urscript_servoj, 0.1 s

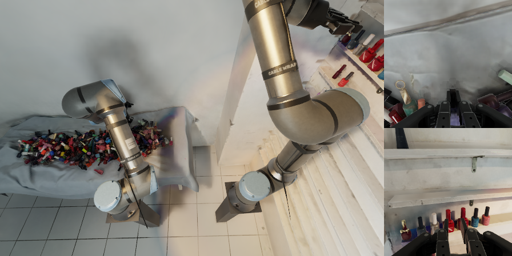R joints -70 -95 -46 -202 36 166, 326 -562 898, -25 -95 -18, -97 26 0, 24. L joints -67 -140 -96 -35 91 32, 638 439 46, -3 1 -100, -16 -99 0, 11. Camera -188 -29 1145, 57 -4 -82, -6 -100 0
servoj([-1.2198, -1.6555, -0.8082, -3.5171, 0.6350, 2.8935]) # right
rq_move(186) # right
servoj([-1.1755, -2.4494, -1.6782, -0.6116, 1.5902, 0.5539]) # left
rq_move(222) # left

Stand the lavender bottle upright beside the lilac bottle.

servoj([-1.1782, -2.4218, -1.6697, -0.6425, 1.5899, 0.5509]) # left
rq_move(255) # left
